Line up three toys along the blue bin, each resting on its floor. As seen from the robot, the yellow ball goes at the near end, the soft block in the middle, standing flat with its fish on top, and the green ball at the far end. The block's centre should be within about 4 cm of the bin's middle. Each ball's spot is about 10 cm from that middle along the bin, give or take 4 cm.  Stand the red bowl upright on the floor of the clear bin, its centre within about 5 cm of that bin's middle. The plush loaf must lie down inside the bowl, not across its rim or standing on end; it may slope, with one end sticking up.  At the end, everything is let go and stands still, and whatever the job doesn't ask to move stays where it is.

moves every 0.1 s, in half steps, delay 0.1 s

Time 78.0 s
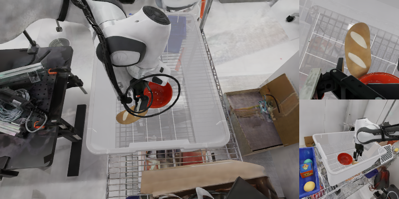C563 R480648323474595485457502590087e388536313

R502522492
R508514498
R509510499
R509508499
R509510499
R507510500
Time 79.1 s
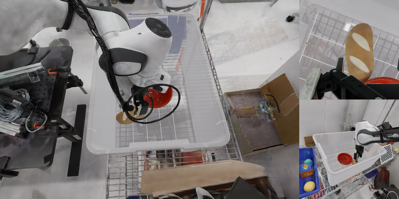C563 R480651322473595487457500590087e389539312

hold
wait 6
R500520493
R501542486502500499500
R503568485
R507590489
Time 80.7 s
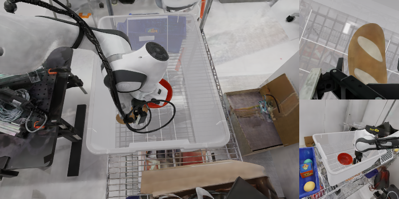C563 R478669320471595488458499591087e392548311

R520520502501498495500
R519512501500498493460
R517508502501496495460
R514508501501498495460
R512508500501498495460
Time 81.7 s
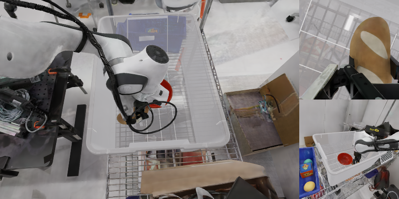C563 R480671320473596487457500590056e392550312

R498504501
R498504501
R498504501
R498504501
R498504501
R497504502
R497504502
R497504502
R497504502
R497504502
R497504502
R496484500
R497464499
R497440499
R497418499
R504392502502500499490
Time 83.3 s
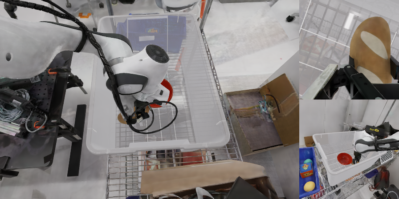C563 R482668320475596488457500590056e392549311

R506374506502500499490
R520370530504500495490
R534374555508500491490
R544404576510500490490
R551434586511502487490
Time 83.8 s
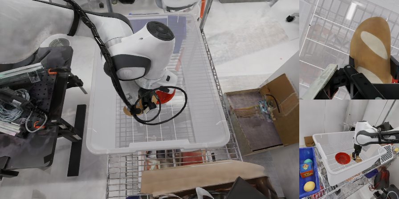C563 R491651326484598491456501590056e391544313

R552468583511502487490
R553492580511504487490
R546508568510506490490
R540518558508508491490
R526510538506508494490
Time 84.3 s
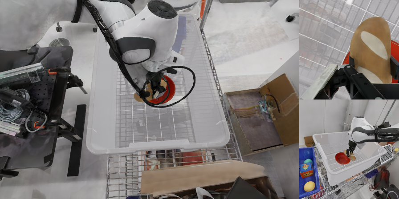C563 R501650339494600496453501588056e392545316

R515498522503508498490
R509488511502508499490
R506482506500508500490
R504480507500508500490
R502482508501508502490
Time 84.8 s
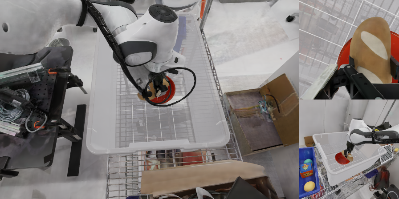C563 R503652340496600498454500589056e393548318

R498484508499506503490
R495488507
R490492503
R490494499
R493494495
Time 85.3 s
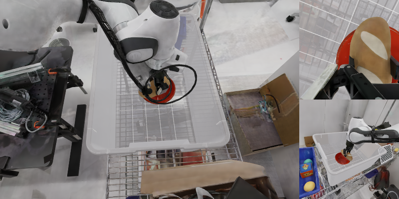C563 R503651342496600498457500590056e394548319

R494496494
R495496496
R496498498
R496498498
hold
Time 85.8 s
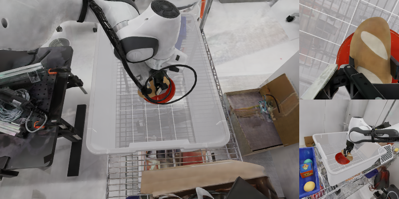C563 R503650342494600498457500590056e394548319

hold
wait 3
R514512520501498497490
R529522539500498493490
R541544551501498490490
R552568555501500486490
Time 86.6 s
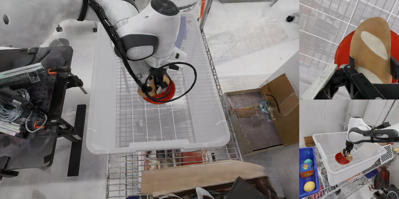C563 R503651345495600496455501590056e394549321

R548584539502502487490
R541594520501504490490
R535582505502504492490
R535568496502504492490
R534546494502502492490
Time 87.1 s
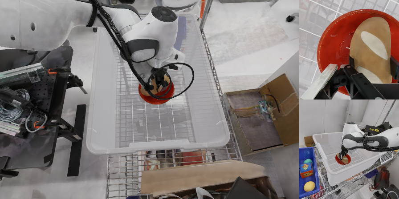C563 R505662350496600497456501590056e396555325

R532530495499502491490
R530522496499500491490
R527520498499500491490
R527520498499500491490
R526520497499500491490
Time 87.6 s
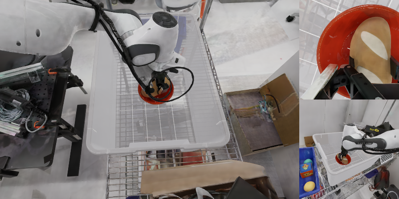C563 R506664350497600497456501590056e397559326

R521520500500500493490
R514516501
R506510503
R502508503
R499506503
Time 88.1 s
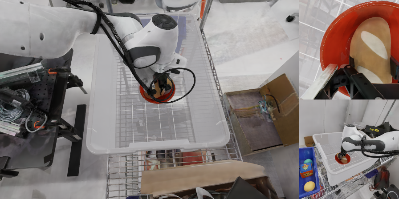C563 R509666349500600497456503590056e397561326

R499506503
R498506504
R497506502
R497504502
R497504502
R497504502501500502521
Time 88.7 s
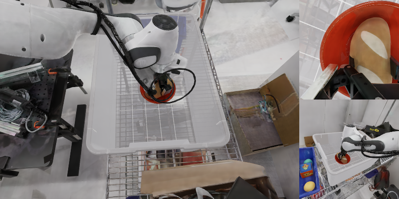C563 R509666349501600497456503590056e397562326

R497504502501500502521
R495504503501500502521
R497500502501500502513
R501490502
R503486501
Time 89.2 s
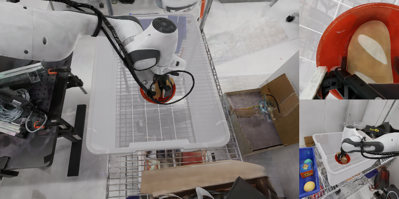C563 R509668350500600498457502590076e397563326

R502488499
R496492498
R495494496
R494496497
R494496497
R494496497
R494480497
R494464497
